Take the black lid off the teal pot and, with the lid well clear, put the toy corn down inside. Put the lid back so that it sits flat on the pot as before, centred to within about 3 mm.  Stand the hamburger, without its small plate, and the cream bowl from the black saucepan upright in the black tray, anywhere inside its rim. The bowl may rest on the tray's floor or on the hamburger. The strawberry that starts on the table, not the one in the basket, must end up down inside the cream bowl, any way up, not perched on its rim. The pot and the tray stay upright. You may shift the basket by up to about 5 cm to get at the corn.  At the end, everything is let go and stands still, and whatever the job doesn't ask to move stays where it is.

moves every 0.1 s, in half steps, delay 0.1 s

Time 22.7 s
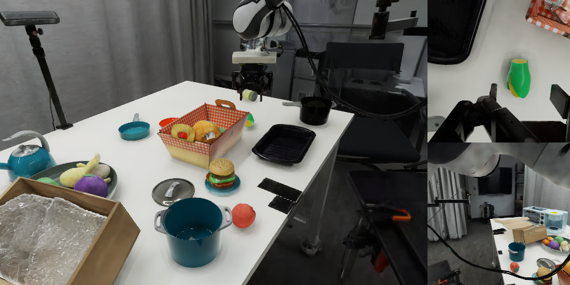C529 R532589485501600498402502518067e590478392

R485506527
R483504525
R484504523
R484502523
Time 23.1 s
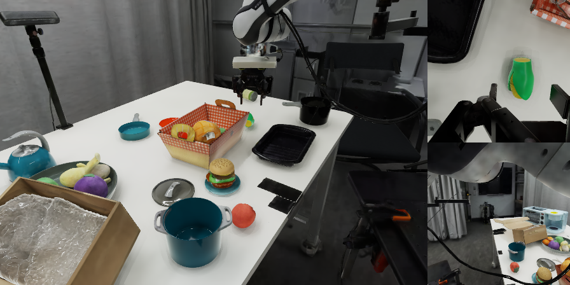C529 R533592486502600498402502518067e590480393

R484502523
R484502523
R484498523
R484492521
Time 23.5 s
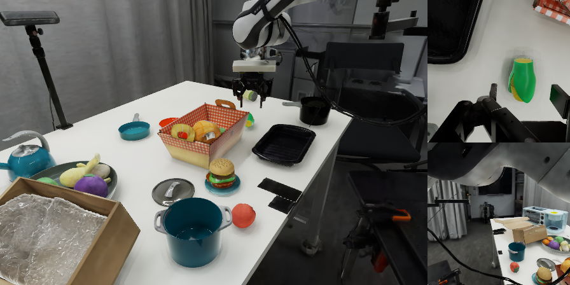C529 R533595487502600498402502518067e590482394

R484486521
R482482520
R482482520
R483482518
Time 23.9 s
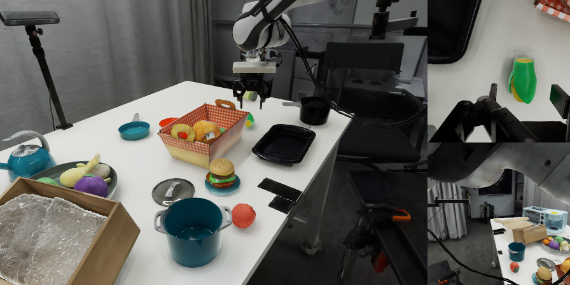C529 R532595487501600498402502518067e589483394

R486486515
R491492510
R495498505
hold
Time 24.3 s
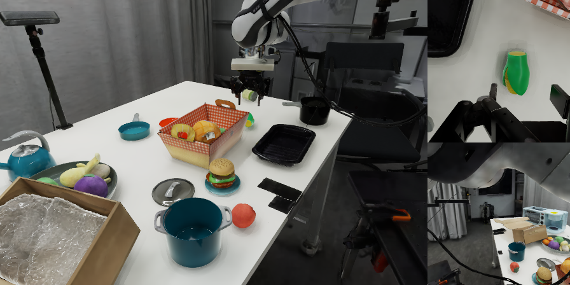C529 R531593489500600500402500518067e589483394

hold
hold
hold
hold
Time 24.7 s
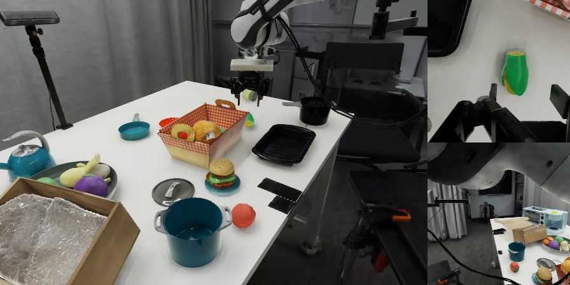C529 R530594489501600500402501518067e589484394

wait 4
R499520502
R498542508
R500560508
R499566510
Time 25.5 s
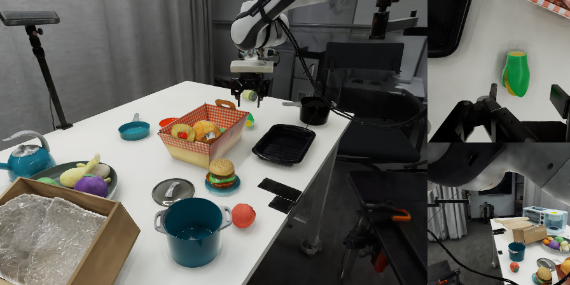C529 R531597489501600500402501518067e588485395

R499562510
R497544510
R497534510
R498526508
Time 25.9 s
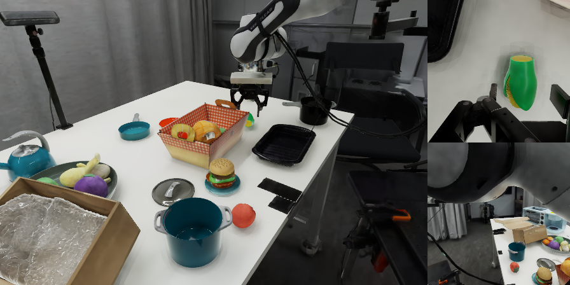C529 R531605490501600500402501518067e587490396

R498522506
R499522504
R499520504
R499520502
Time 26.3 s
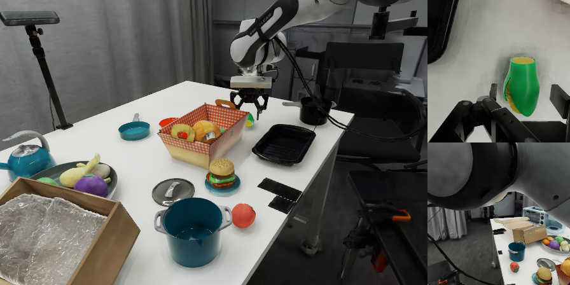C529 R531608490501600500402501518067e587492397

R500522500
R500516500
R499512502
R499506502
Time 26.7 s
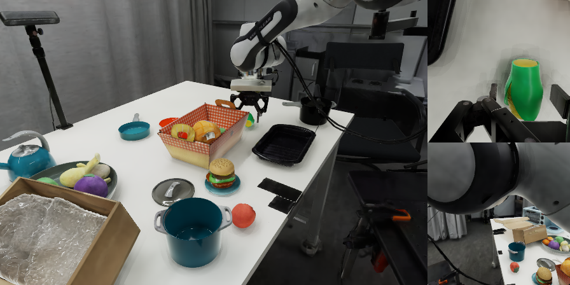C529 R531610490501600500402501518067e587493397

hold
hold
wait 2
R499502502500498500460
R500502500500498500460
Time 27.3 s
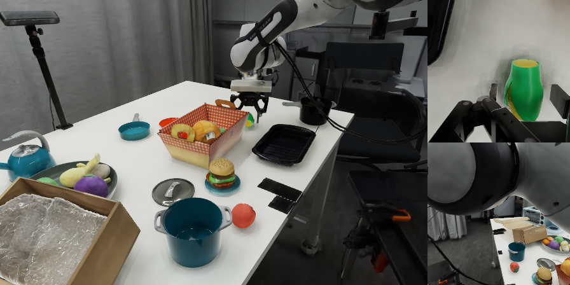C529 R531611490501600500402501518065e587493397

R500502500500498500460
R500502500500498500460
R500500500500498500460
R500500500500498500464
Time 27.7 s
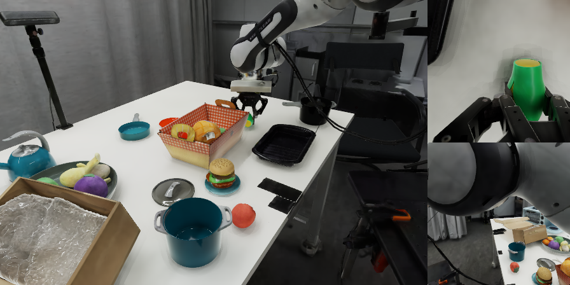C529 R531611490501600500402501518034e587494397

R500500500500498500466
R500500500500500500467
R500500500500500500467
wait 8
R502472501
R502442501
R502398499
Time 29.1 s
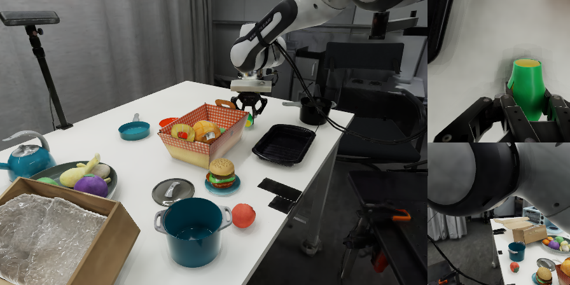C529 R530610491500600501402500517034e587492397

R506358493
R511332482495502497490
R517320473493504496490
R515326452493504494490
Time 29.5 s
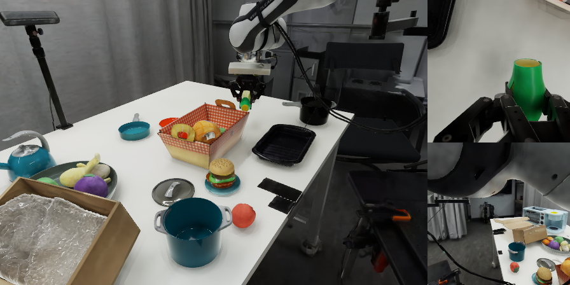C529 R528589493498600502402498517033e589484394

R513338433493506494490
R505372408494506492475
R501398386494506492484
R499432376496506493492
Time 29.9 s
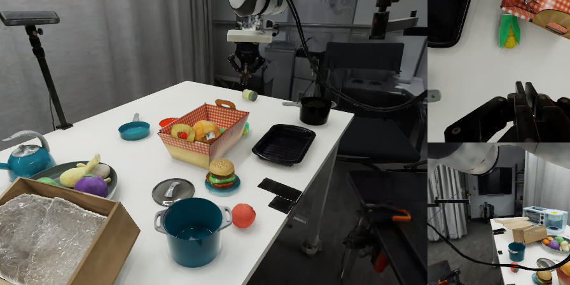C529 R525568487497600502402497517000e591473389

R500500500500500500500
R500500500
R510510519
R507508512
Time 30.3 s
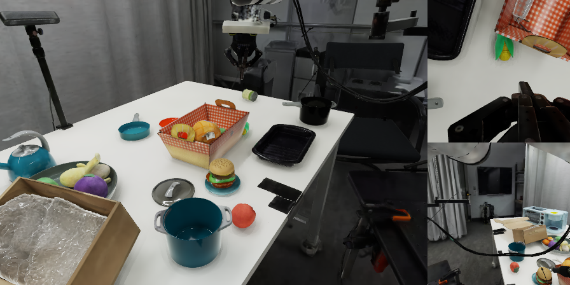C529 R523565483497600502402497517000e591469385

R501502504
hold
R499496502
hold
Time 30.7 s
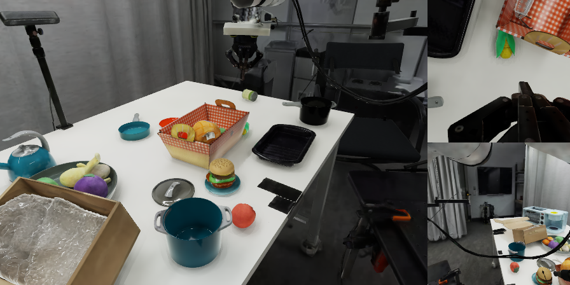C529 R523565484497600502402497517000e591469386

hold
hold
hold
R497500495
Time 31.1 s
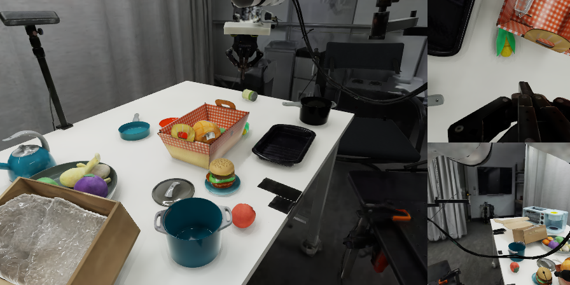C529 R524565484498600503402497517000e591469386

R497500495
hold
hold
hold
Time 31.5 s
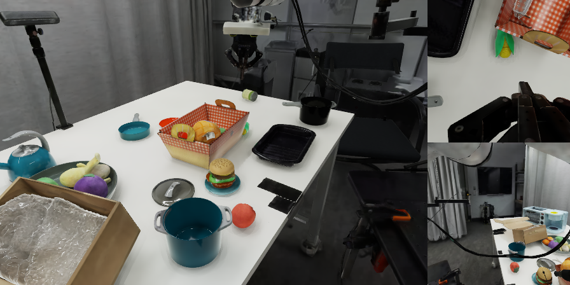C529 R523565484497600502402497517000e591470386

hold
R510522503491502502521
R519542505482502506521
R529564510473504507540
R533576515468504510534
